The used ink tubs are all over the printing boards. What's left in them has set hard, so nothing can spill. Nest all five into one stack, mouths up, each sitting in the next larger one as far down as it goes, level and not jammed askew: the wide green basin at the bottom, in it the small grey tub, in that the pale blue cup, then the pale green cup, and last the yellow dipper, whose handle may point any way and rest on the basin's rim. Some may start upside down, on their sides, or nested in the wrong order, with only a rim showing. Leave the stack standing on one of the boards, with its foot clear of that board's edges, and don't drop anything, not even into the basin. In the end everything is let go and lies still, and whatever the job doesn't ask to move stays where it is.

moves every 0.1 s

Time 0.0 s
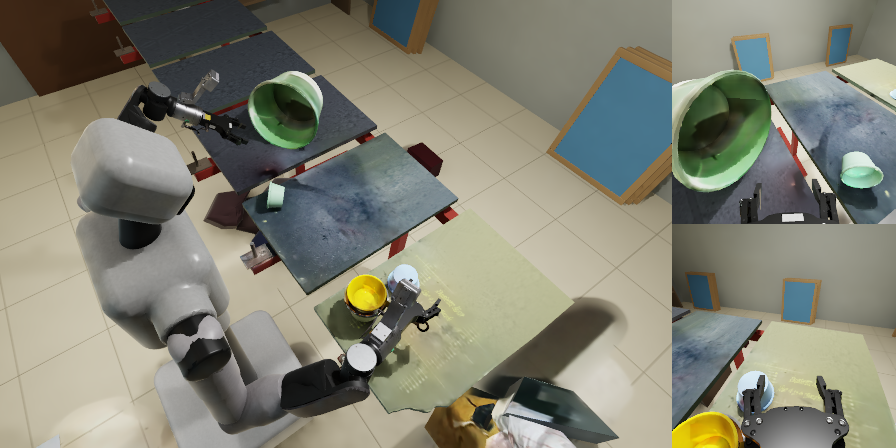C554 R552712353563528572575501434070e444737294 L428711492579559515519499402071e333713427

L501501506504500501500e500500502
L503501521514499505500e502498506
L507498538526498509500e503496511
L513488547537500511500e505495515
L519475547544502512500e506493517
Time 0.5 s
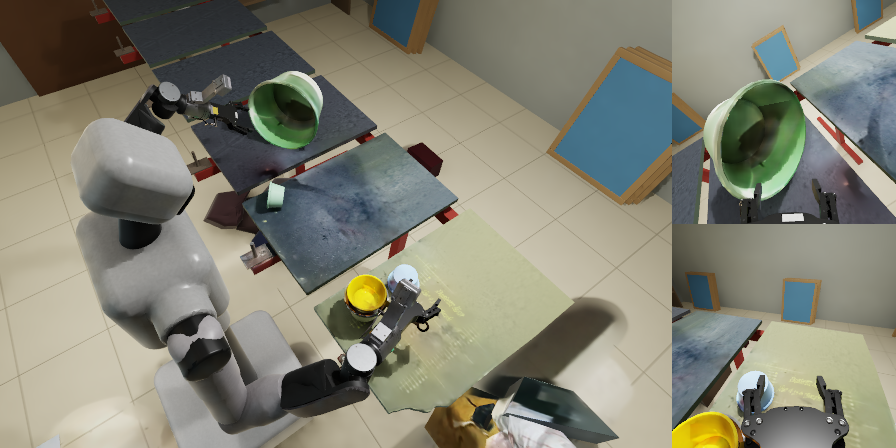C554 R552712353563528572575501434070e444737294 L430708511570556545519546413071e334712431

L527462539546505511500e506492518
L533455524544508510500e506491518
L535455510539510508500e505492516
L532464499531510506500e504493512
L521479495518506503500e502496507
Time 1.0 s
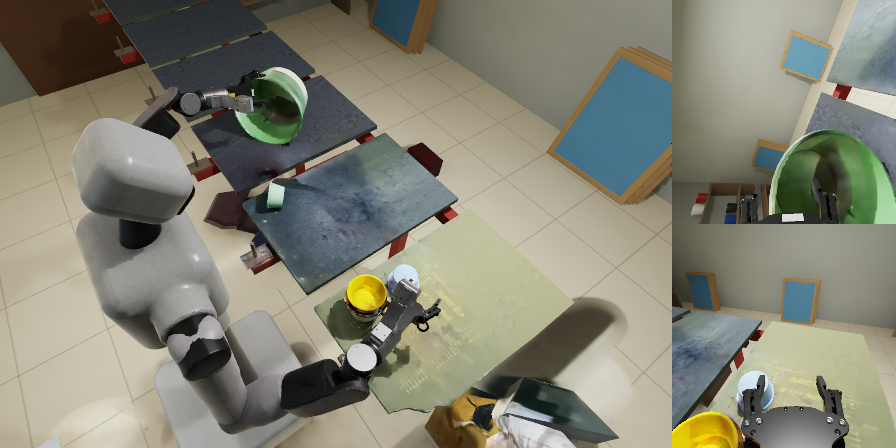C554 R552712353563528572575501434070e444737294 L445688521571526566500593463071e336708438

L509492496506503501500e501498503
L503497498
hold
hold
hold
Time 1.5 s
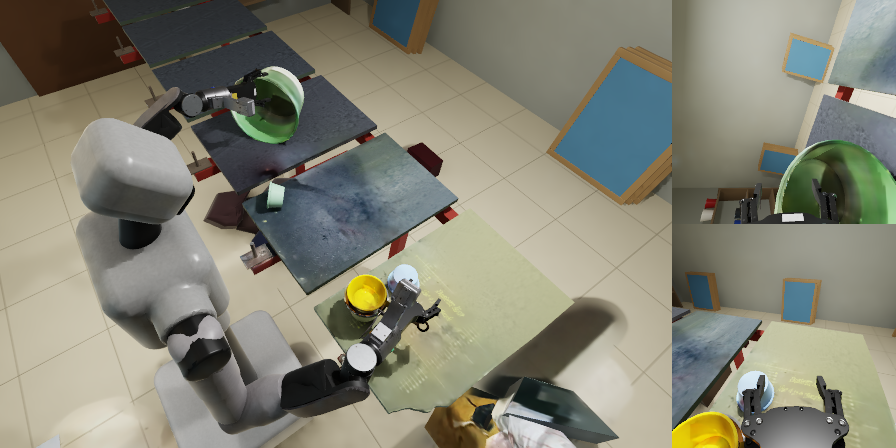C554 R552712353563528572575501434070e444737294 L446687520572524565499594466071e336707439

L496499504501500502488
L492499508501500504488
L489500512501500505492
L493501509501500503500
L494502510501500503485
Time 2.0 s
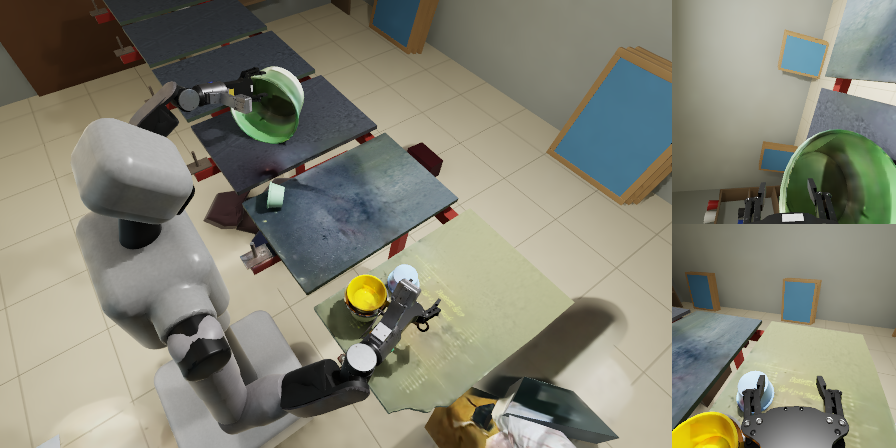C554 R552712353563528572575501434070e444737294 L443686523571527565493594468056e336705440

L495503512501501504486
L494502514501500505491
L494502513501500504500
L497502512501500503487
L498504512501500503487
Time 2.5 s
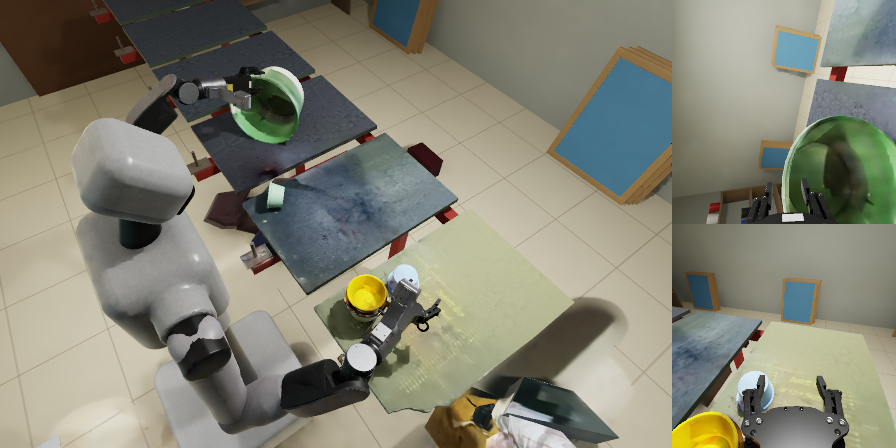C554 R552712353563528572575501434070e444737294 L441687529570531565486594470038e335702443

L500503510501501503492
L500502509501500503500
L500502508
L500502507501500502500
L501502507
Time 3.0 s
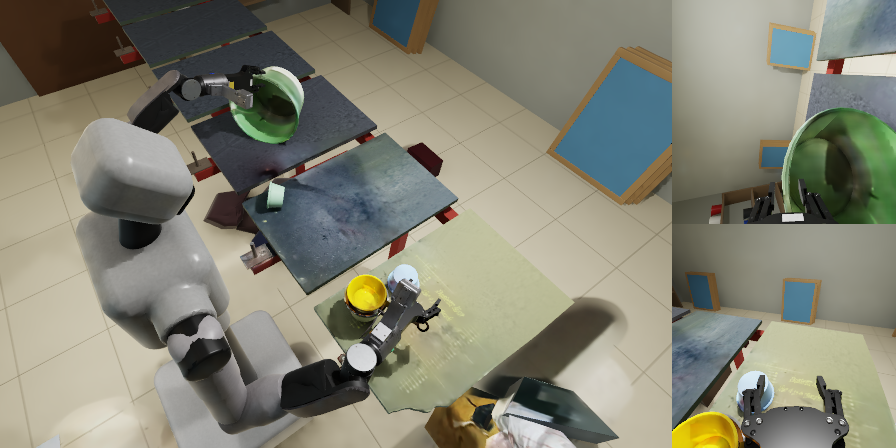C554 R552712353563528572575501434070e444737294 L441688533569533565482594471033e336699445

L501502506
L501502505
L501502505
L502502505
L501502504
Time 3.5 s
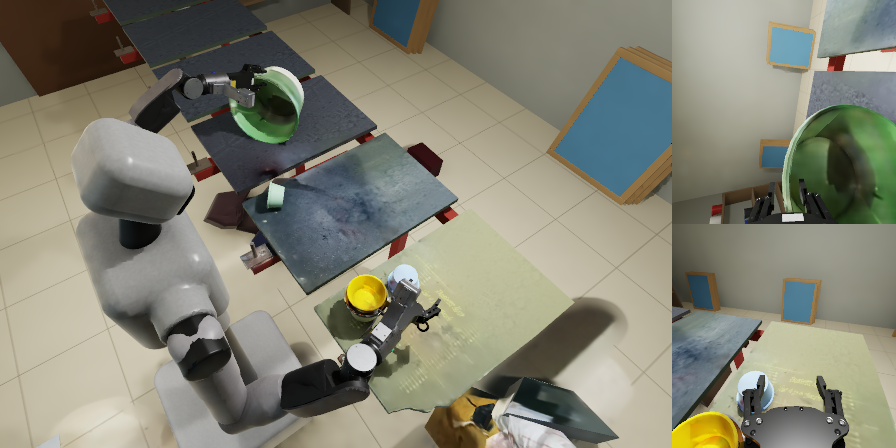C554 R552712353563528572575501434070e444737294 L442689536569533565482594472033e336698447

L501502504
L501501504
L501502504
L502502504
L502502505
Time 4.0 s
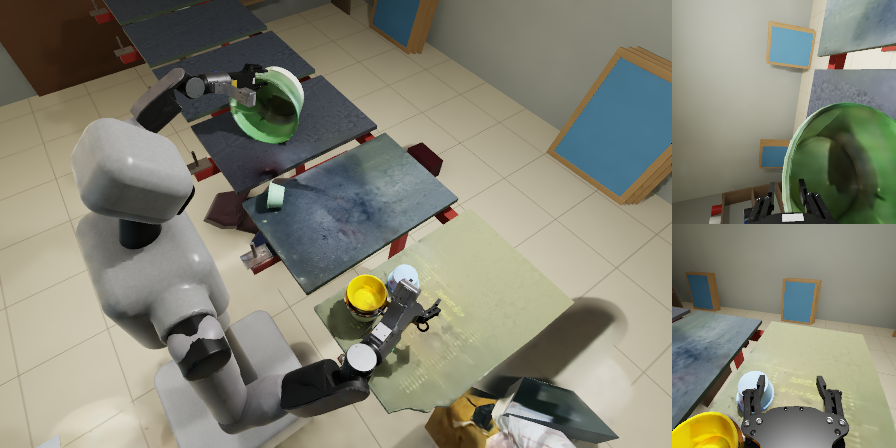C554 R552712353563528572575501434070e444737294 L442690538569533565482594472033e337697448

L502501505
L501501504
L501501502
hold
hold
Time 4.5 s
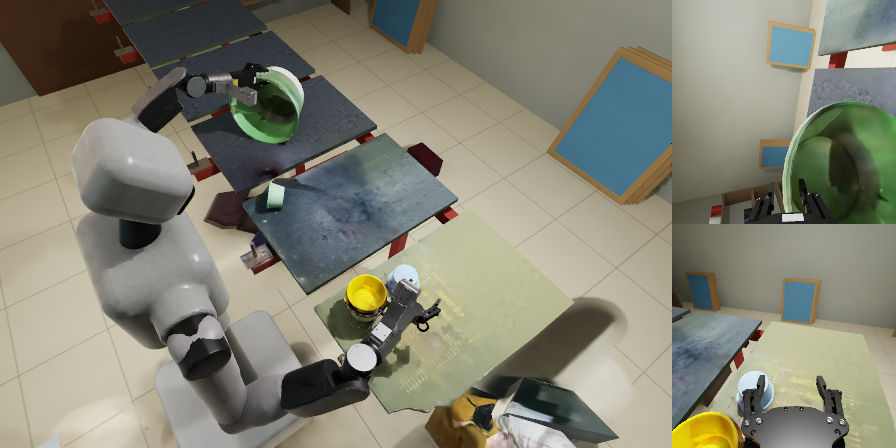C554 R552712353563528572575501434070e444737294 L443690539569533565482594472033e337696448

hold
L500500500500500500468
L500500500500500500468
L500500500500500500481
hold
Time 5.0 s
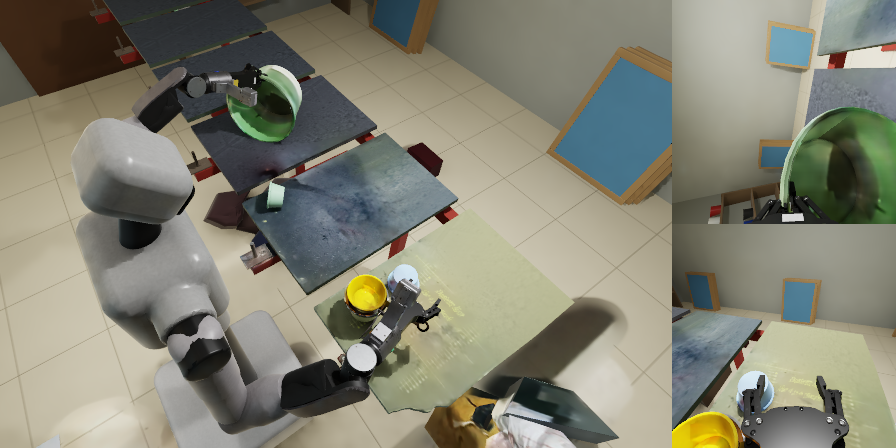C554 R552712353563528572575501434070e444737294 L443691539569533565482594471004e337696449

hold
hold
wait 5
L501499500499500500498e501500501
L505498500497501501498e505500505
L510495499496502501498e511499509
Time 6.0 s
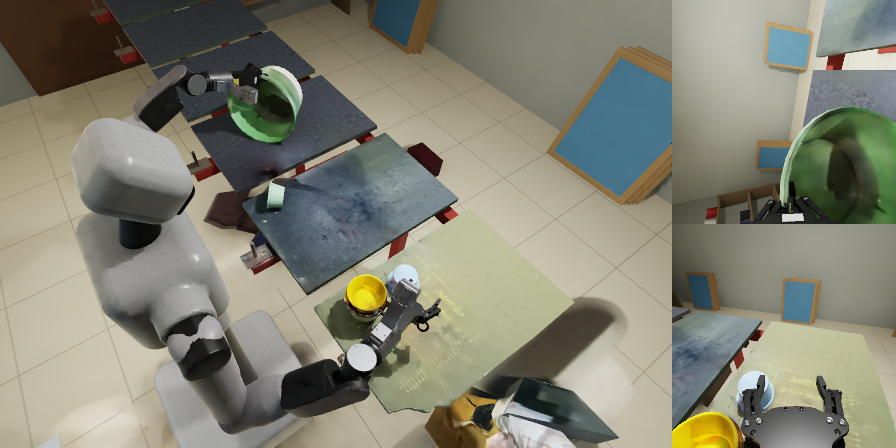C554 R552712353563528572575501434070e444737294 L444690539569536563481593469003e339696450

L514489498495503501498e515498512
L516485496493504501498e518496515
L516480496493504501498e520493517
L515476495493505502498e521490517
L512473494493505502498e520488517
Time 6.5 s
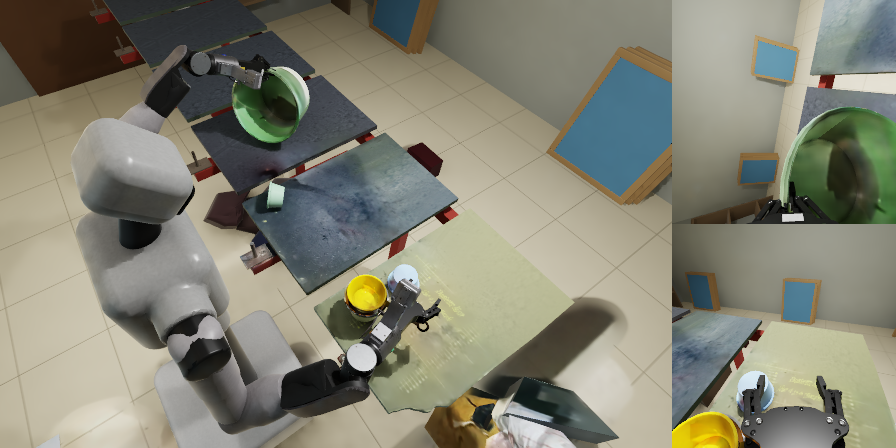C554 R552712353563528572575501434070e444737294 L451684536571547552474587458003e348693457

L508471494495504502498e518486515
L504472494496504502498e515486512
L502476494496503502498e512487510
L500481496497502501498e509489507
L500487497e505493504
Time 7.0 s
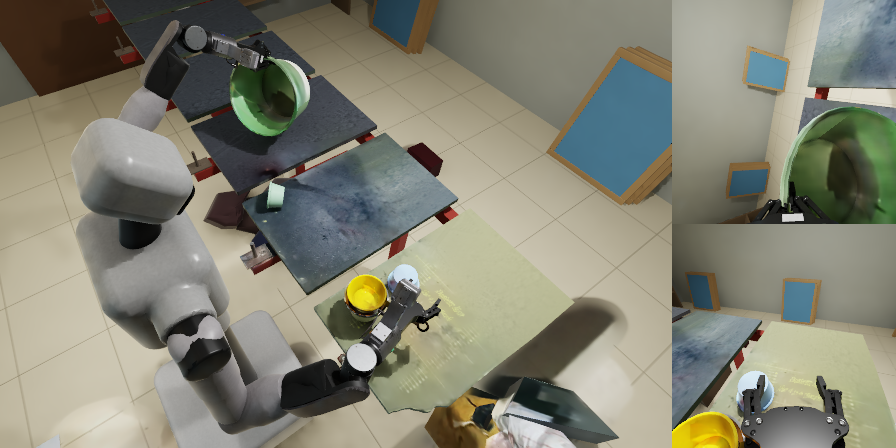C554 R552712353563528572575501434070e444737294 L453673533572553545468583454003e354687462

L500495499e502496502
hold
hold
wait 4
L502501498499500500498e501498501
L507502495497501499498e503499502
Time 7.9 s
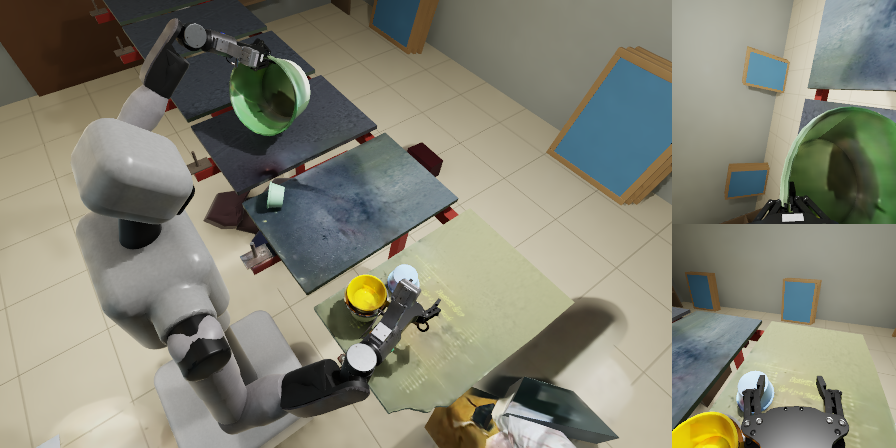C554 R552712353563528572575501434070e444737294 L453672532572553544468582453003e354686463

L515503490495503498498e506500502
L523505484493504496498e508501503
L531507478491505495498e510501503
L536508474489506494498e513501504
L541508469487507494498e515500505
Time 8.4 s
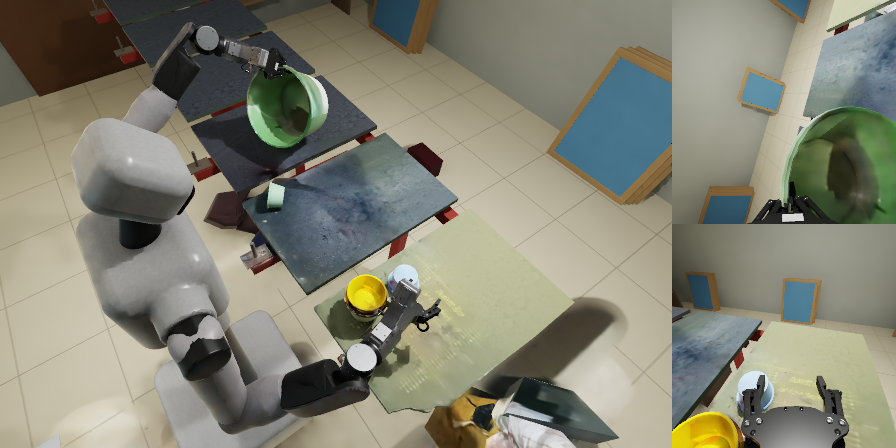C554 R552712353563528572575501434070e444737294 L468676522580553528471576442003e359686464

L544508464485507494498e517499505
L546507459484508495498e519498506
L546507455484508496498e521496506
L546506452483507498498e522494506
L544507449482507500498e524491506
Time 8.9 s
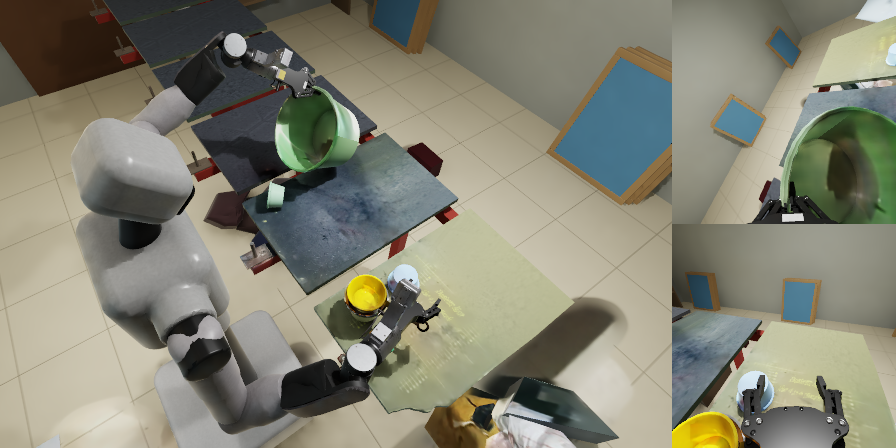C554 R552712353563528572575501434070e444737294 L491680499586552501467556424003e369684467

L542507447483507501498e524488506
L538509447483506504498e524486505
L533511448484506507498e525483505
L528512450486505508498e524481504
L523514454487503510498e523479503
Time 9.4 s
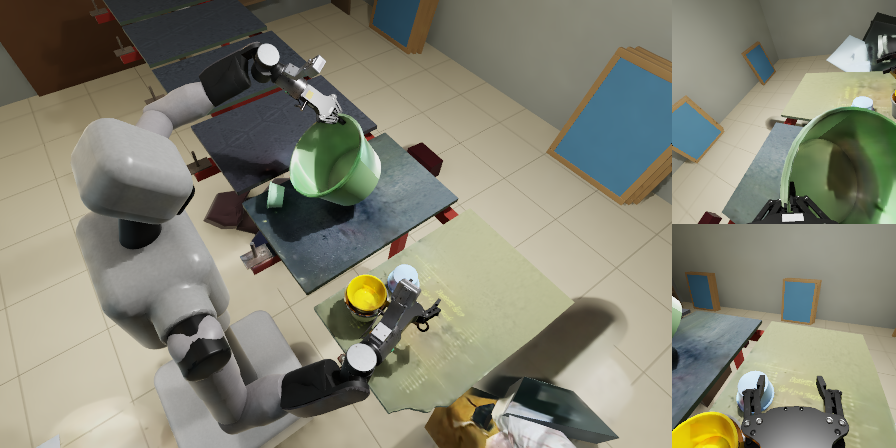C554 R552712353563528572575501434070e444737294 L508686472579556476455526414003e381676469

L517516457489502512498e522477502
L512517463491501514498e520474501
L506518469493499515498e518473499
L502518476495498515498e516473498
L497518481496497515498e513473497
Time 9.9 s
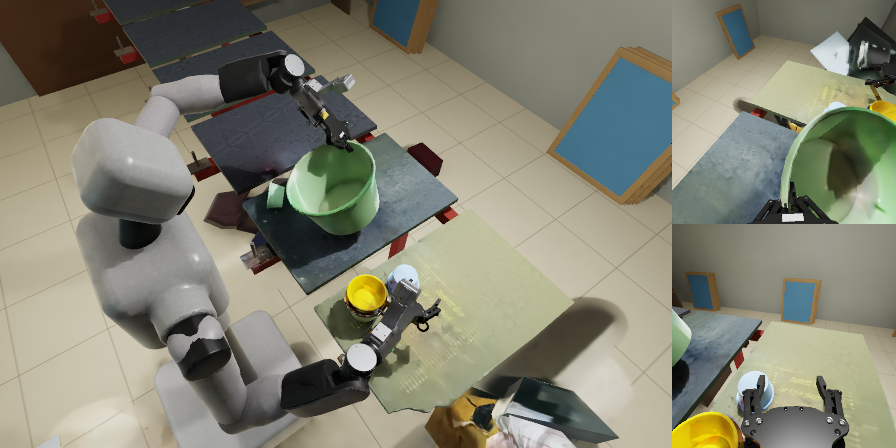C554 R552712353563528572575501434070e444737294 L511697455563570467454499411003e390663469

L494517488497496515498e511473496
L491515494499495514498e509474496
L490512499500494513498e507475495
L488510502500495512498e506477495
L488508504500495510498e504480495
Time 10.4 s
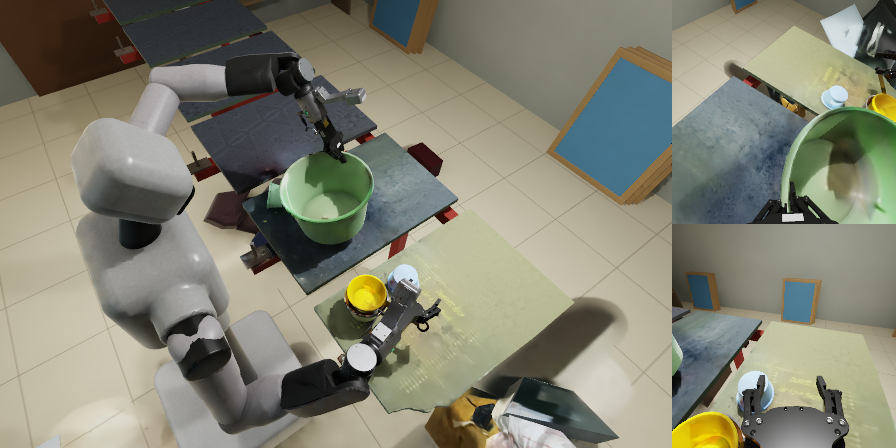C554 R552712353563528572575501434070e444737294 L506704453547583469465485407003e394651467

L489506505501495508498e503483496
L491504505501496507498e503486496
L494502503501497505498e503490497
L497501502500499503498e502494498
Le501498499
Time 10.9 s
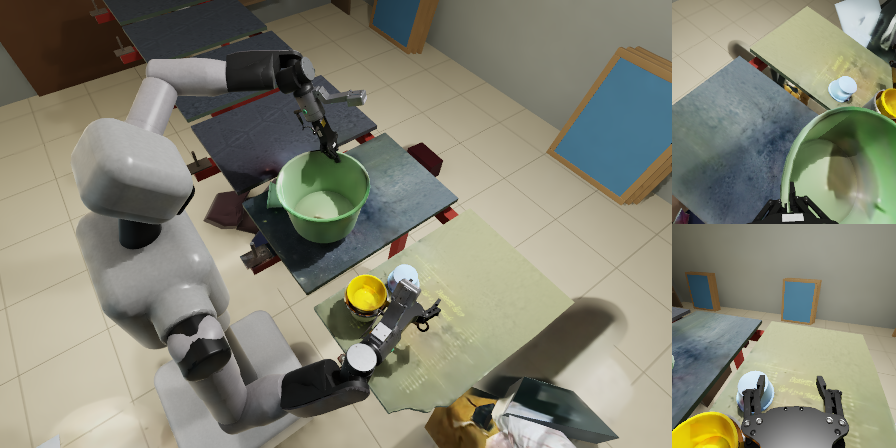C554 R552712353563528572575501434070e444737294 L502706456540587472472483405003e395646466

hold
hold
L501500498
L501500498
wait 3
L500511500e499505502
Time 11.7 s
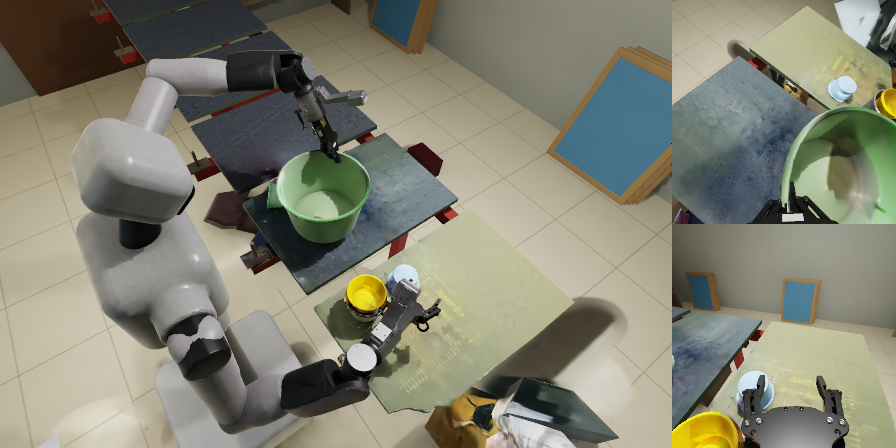C554 R552712353563528572575501434070e444737294 L502706456540587472472483406003e395646466

L500532500e499514504
L498538499e499516504
L497523497e499509502
L499506498
hold
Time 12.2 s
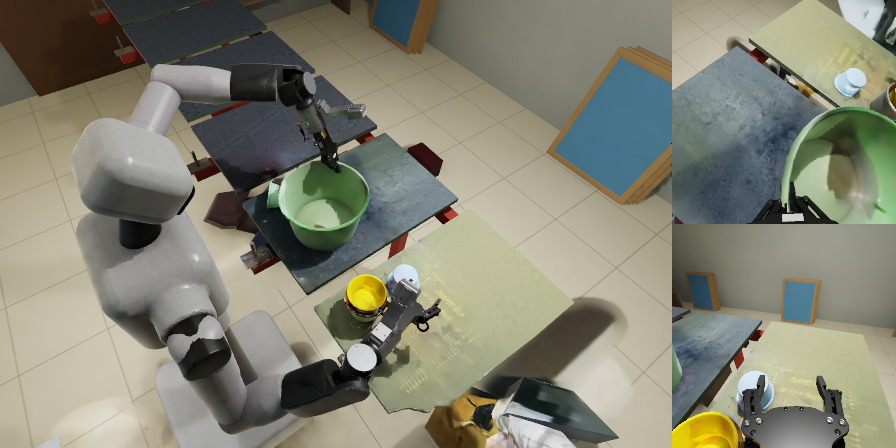C554 R552712353563528572575501434070e444737294 L502716455540587472472483406003e395650467

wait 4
L499503500
L499504500
L499504500500499500522
L500502500500500500522
L500501500500500500516
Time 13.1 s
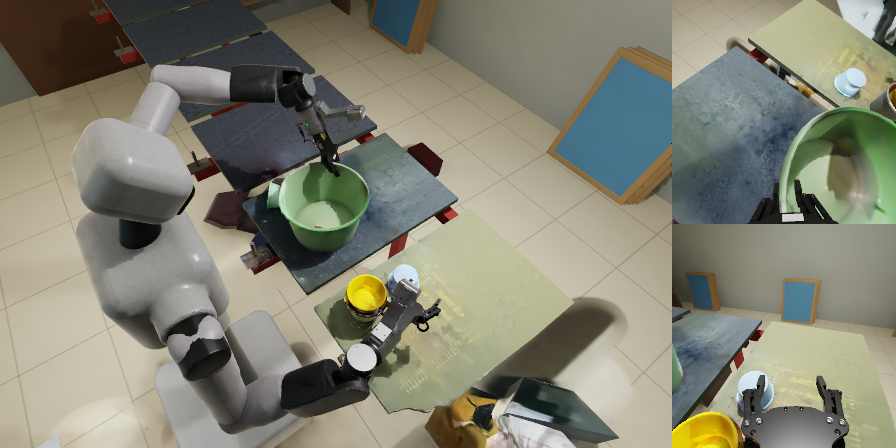C554 R552712353563528572575501434070e444737294 L502717455541587472472483406022e395651467

hold
hold
hold
hold
L497491504
L495481506
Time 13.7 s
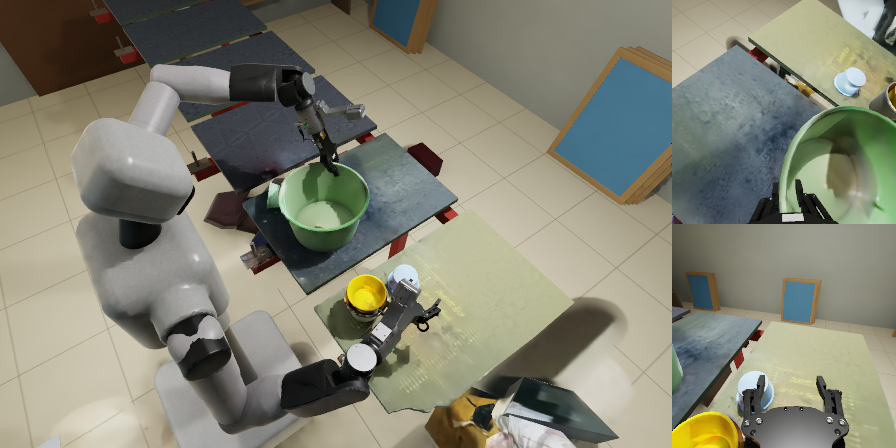C554 R552712353563528572575501434070e444737294 L501715456540587472472482406023e393650467

L489467511502500496500e480481499
L482460515503500493500e467480500
L473457517503500491500
L469459517502499491500
L465461517502499491500
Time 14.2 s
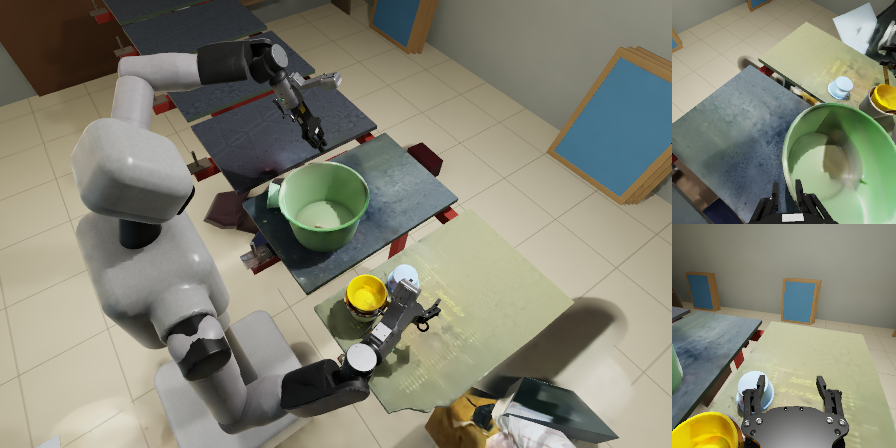C554 R552712353563528572575501434070e444737294 L489696463551583476471490405023e376645467

L463463516502500491500
L462465516502500491500
L461467517502499491500e454510491
L469474513502500491500e461512491
L477480510503500491500
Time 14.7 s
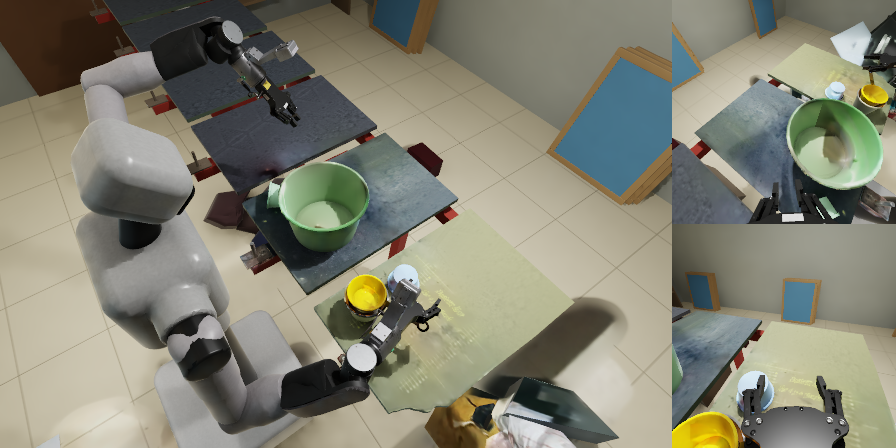C554 R552712353563528572575501434070e444737294 L471681472563575480470499405023e354650464

L488489503501500495500
L496496499
hold
hold
hold
R499498505500498500500e503500499
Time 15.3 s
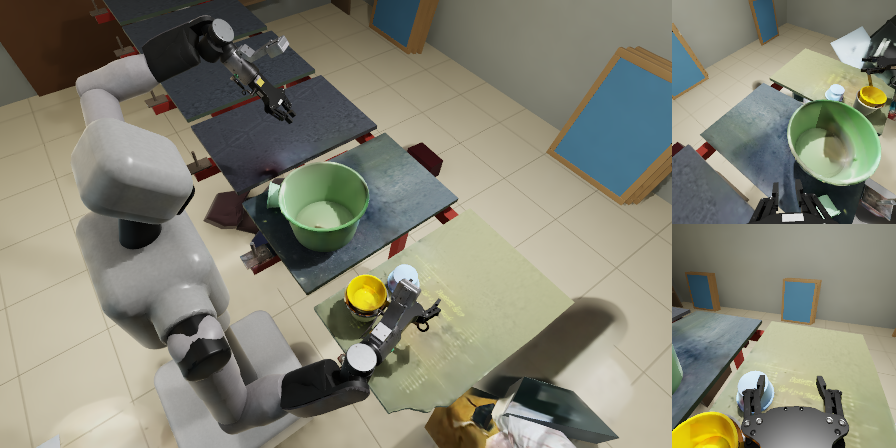C554 R552712353563528573576501434070e445737294 L469680472565573480470500404023e351652463

R496492518500493499500e512498496
R491484535499487498500e525495491
R484479548498481497500e537491487
R477479554496476496500e546486484
R472484552492474497500e552479480
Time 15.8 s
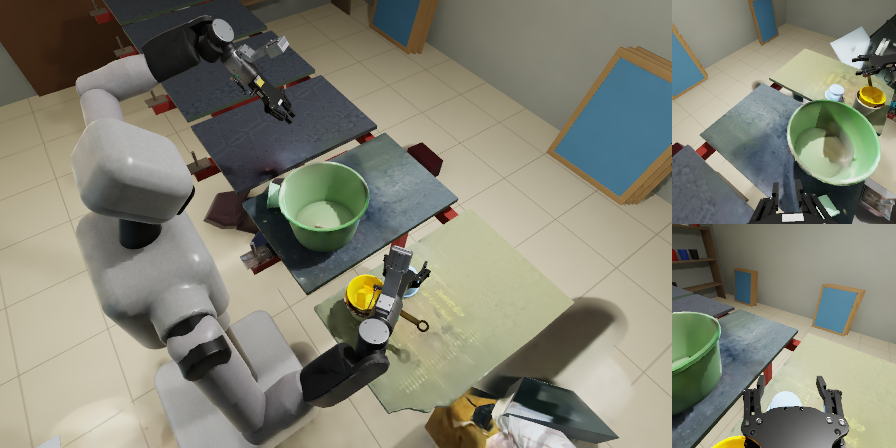C554 R543704375538530588592496462070e460732288 L469680472565573480470500405023e351652463

R468492545489474499500e556471478
R468501533485475500500e555463475
R472511517481478502500e552455474
R480517499479482503500e545449472
R490521483479487505500e536446471
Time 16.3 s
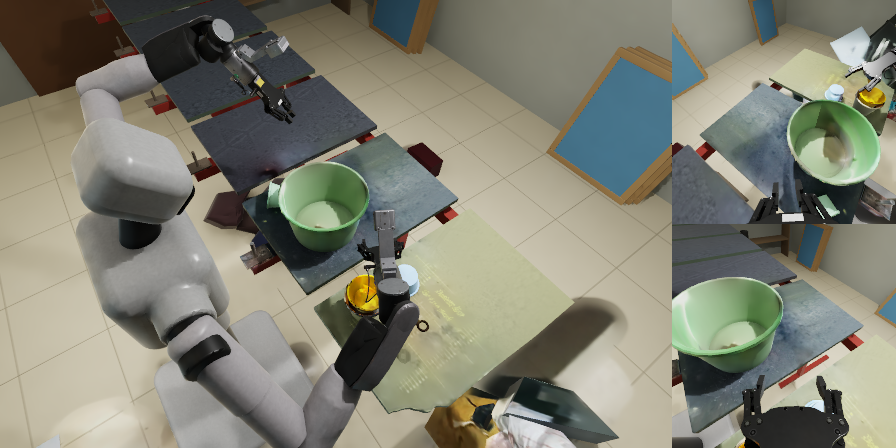C554 R526709385498556583600498504070e485712275 L469680472565573480470500405023e351652463

R499522469478493507500e527445471
R506519459479498507500e518446472
R511512454482502507500e510450473
R514508454485505507500e503456476
R513504459489506506500e499465481
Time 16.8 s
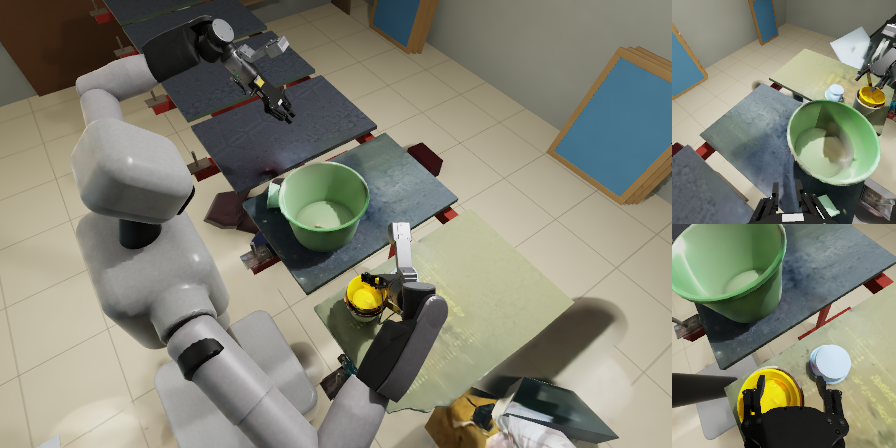C554 R528717365487578561599514503070e492688263 L469680472565573480470500405023e351652463

R510502467492506505500e497475486
R507501480495504503500e498485492
R504500492e499493497
R501499498
hold
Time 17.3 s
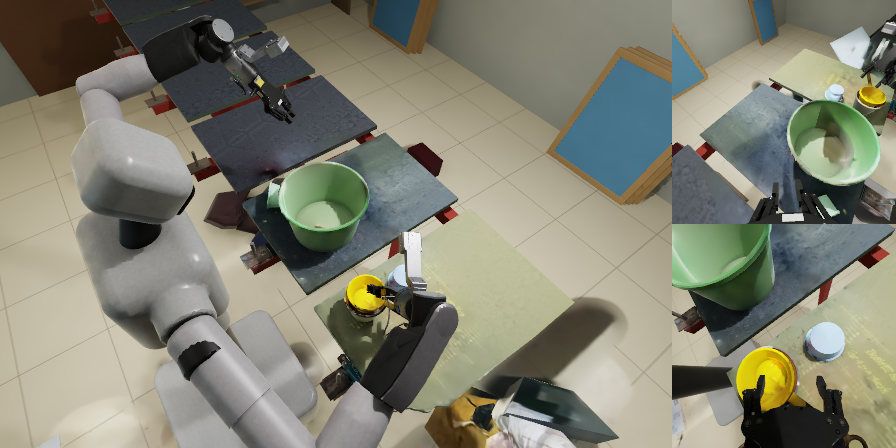C554 R531717358486581557598518498070e492682259 L469680472565573480470500405023e351652463

hold
hold
R499503501499498501460
R498508502498495502460
R498510504497494503460
R499510505497495503478e510495510
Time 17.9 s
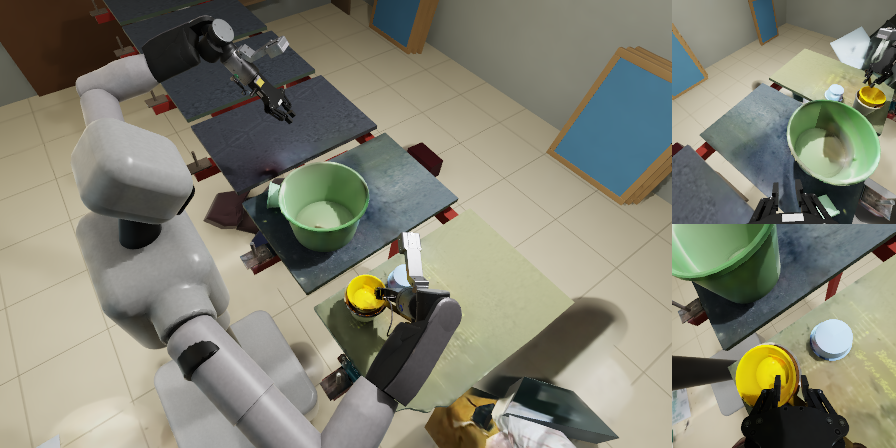C554 R529721358480582553598522504023e494683262 L469680472565573480470500405023e351652463

R499509506498495502490e508492507
R500508503498496501500
R500506503
R499506503
R499507503e502493500
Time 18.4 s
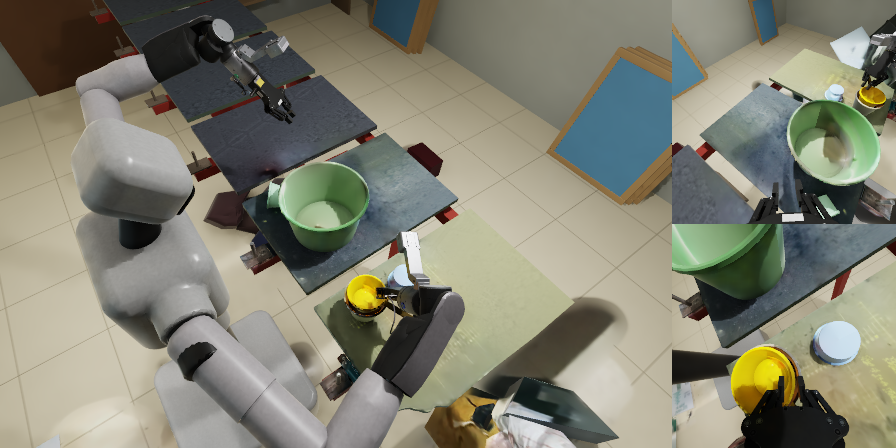C554 R529725360476583551597523508017e496681264 L469680472565573480470500405023e351652463

R498507503e502491500
R501505500
R500504501
R499503501
R499502500e501496501
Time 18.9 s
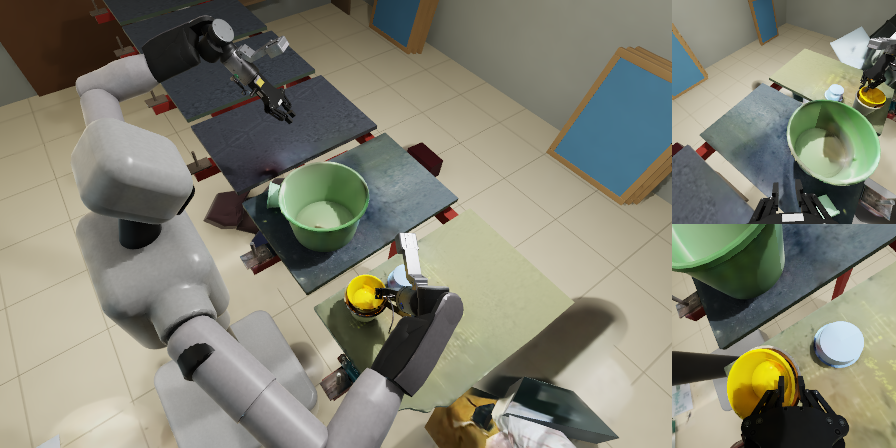C554 R529727361476583550597523507017e496679264 L469680472565573480470500405023e351652463

Re501496501
hold
hold
hold
R500500500499499500483
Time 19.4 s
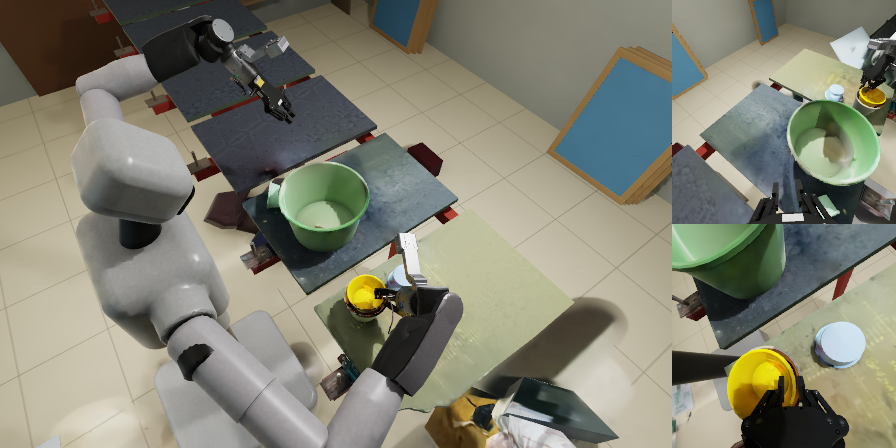C554 R529727361476583550597523508012e497678264 L469680472565573480470500405023e351652463

R500500500499499500483
R500499501500500500493
R500500500500500500494
R500500500500500500494
R500493500
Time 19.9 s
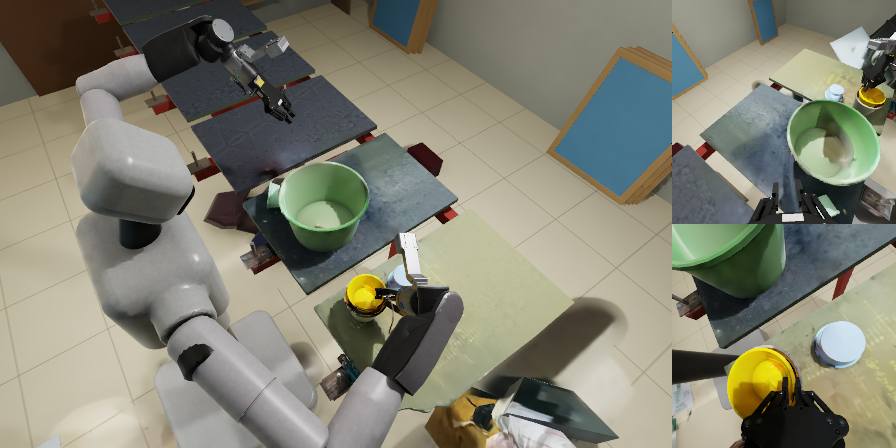C554 R529727361476583550597524508007e497678264 L469680472565573480470500405023e351652463

R500487500
R503477499
R505470498
R514467494501505499494e501481498
R521467490501509499494e499479495
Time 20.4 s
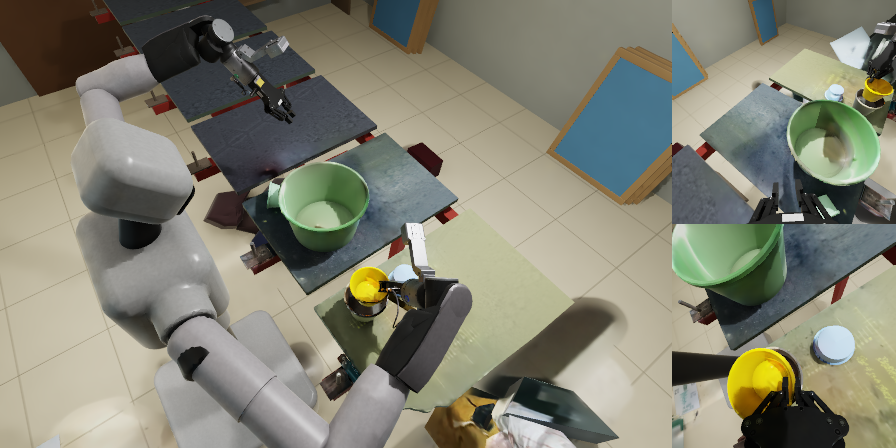C554 R531715359477583551597525504007e498674264 L469680472565573480470500405023e351652463

R528471484500511499494
R529476484500511499494
R523485488500508499494
R520488489500507499494
R519490489500507500494
